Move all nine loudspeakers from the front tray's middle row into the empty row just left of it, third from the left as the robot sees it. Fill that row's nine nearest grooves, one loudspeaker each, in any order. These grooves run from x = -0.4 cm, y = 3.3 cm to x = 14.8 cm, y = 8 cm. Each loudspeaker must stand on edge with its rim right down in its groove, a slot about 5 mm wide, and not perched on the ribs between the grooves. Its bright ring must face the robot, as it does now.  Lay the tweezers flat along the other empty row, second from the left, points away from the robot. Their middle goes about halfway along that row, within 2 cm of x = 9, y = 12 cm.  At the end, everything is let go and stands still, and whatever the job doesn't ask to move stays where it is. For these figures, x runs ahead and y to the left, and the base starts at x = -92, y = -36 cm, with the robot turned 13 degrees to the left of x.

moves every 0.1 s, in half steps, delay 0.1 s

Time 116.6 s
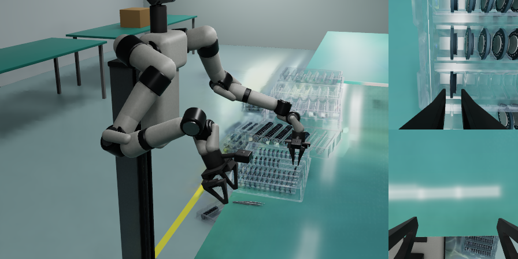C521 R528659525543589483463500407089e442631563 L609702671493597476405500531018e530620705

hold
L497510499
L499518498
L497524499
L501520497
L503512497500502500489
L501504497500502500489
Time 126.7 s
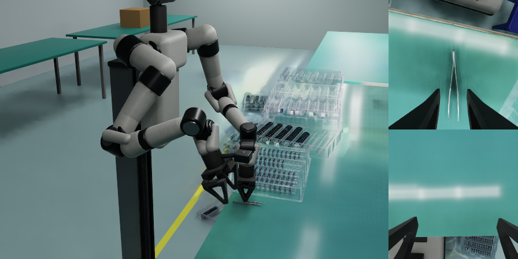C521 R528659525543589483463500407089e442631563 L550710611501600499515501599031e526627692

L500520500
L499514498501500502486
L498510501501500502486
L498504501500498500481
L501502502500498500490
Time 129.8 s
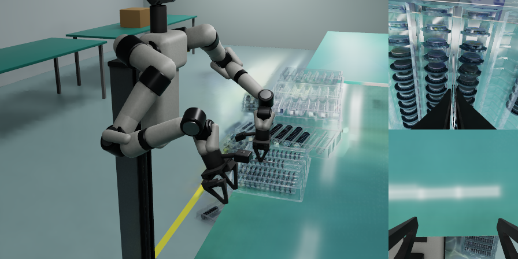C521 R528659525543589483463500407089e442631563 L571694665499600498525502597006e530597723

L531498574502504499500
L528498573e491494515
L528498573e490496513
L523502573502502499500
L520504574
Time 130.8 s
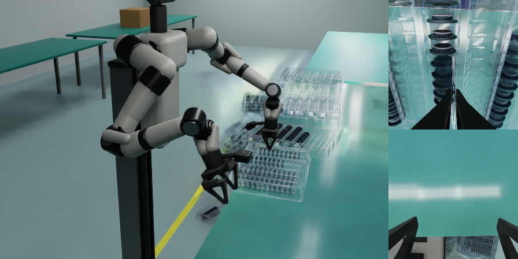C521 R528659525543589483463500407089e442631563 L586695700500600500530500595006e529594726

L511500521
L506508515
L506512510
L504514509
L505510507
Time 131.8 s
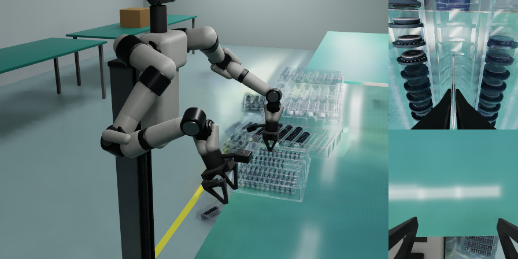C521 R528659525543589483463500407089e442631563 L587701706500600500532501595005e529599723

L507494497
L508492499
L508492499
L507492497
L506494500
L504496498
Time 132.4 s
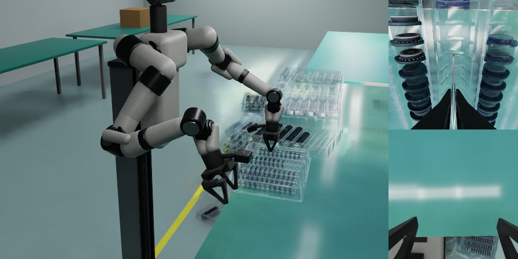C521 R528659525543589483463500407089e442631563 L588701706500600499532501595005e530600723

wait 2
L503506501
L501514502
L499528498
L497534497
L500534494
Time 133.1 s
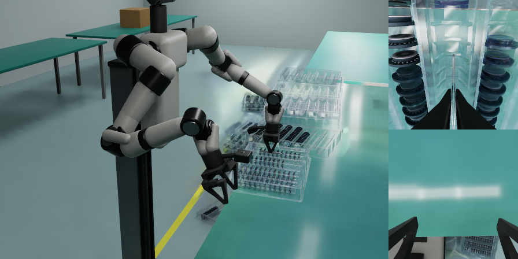C521 R528659525543589483463500407089e442631563 L588704707500600500532500595005e530602721

L500528494
L498516494
L498512494e514492488
L498514496e515490485
L501514497
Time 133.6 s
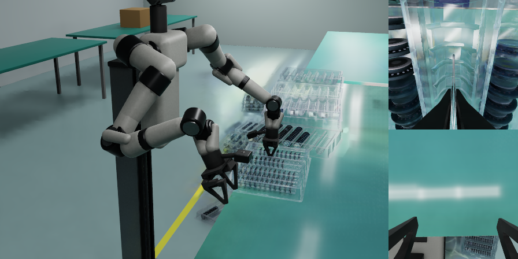C521 R528659525543589483463500407089e442631563 L588709707499600500532500595005e531604718

L507512495
L500516496
L498514496
L500506496e512490488
Le512488493
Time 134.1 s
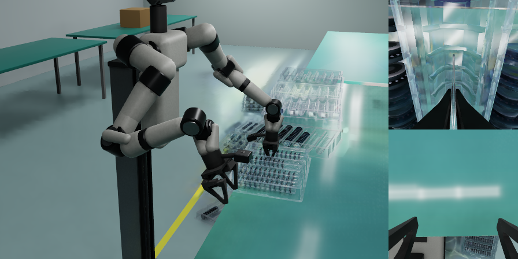C521 R528659525543589483463500407089e442631563 L588712706499600500532500595005e533605715

L504496498
hold
hold
hold
hold
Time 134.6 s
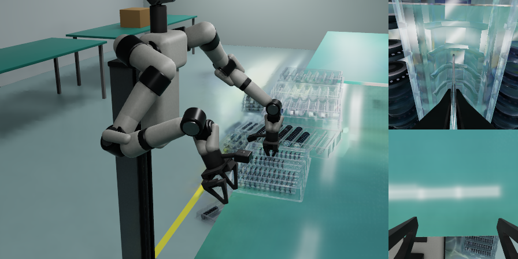C521 R528659525543589483463500407089e442631563 L588712706500600499532501595006e534604715

L497500499501500502514
L499500498501500502511
L499500503501500502506
hold
hold
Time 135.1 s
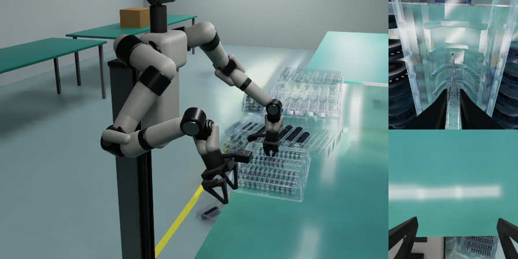C521 R528659525543589483463500407089e442631563 L588712706499600499532501595014e534604715

hold
L500482500
L500468500
L500438500
L499420507
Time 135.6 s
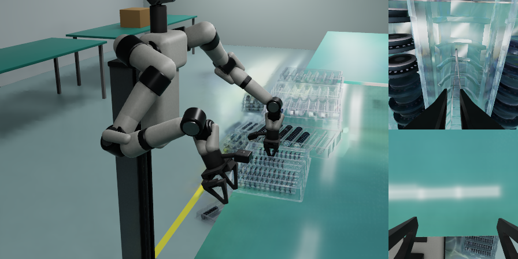C521 R528659525543589483463500407089e442631563 L589708704500600498531502595014e534600717

L496408517
L491408521
L481420521
L476430521
L485460515
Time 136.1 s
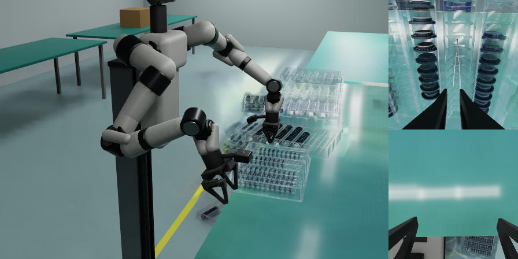C521 R528659525543589483463500407089e442631563 L586688705499600498532502595014e532584726

L498484510
hold
hold
hold
hold
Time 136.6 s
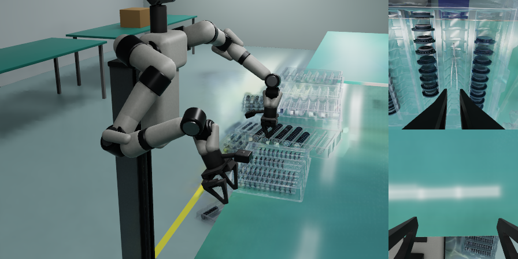C521 R528659525543589483463500407089e442631563 L585685707499600499532501595014e531579728

hold
hold
hold
hold
hold
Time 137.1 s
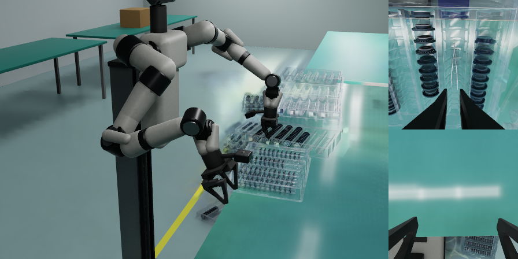C521 R528659525543589483463500407089e442631563 L585685707499600499532501595014e531579728

hold
hold
hold
hold
hold
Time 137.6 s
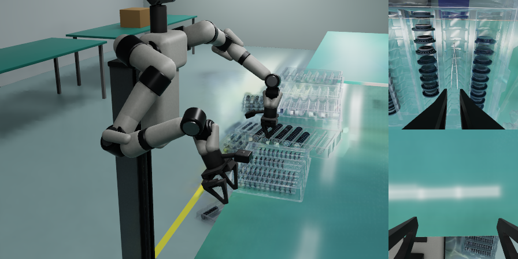C521 R528659525543589483463500407089e442631563 L585685707499600499532501595014e531579728

done
